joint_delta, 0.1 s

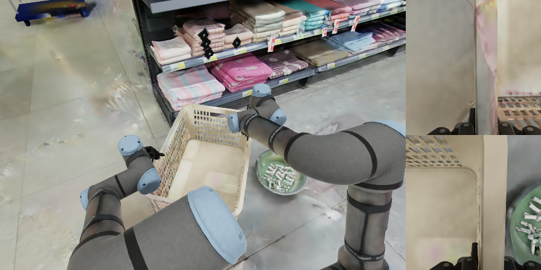R joints -68 -120 -88 -61 90 33, 664 -123 266, 1 0 -100, -19 -98 0, 18. L joints -54 -80 -138 -50 89 46, 363 340 265, 4 0 -100, -19 -98 -1, 19. Camera -69 71 1107, 66 5 -75, 6 -100 -1

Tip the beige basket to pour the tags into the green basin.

R499492502500502499482 L501493498502498501481
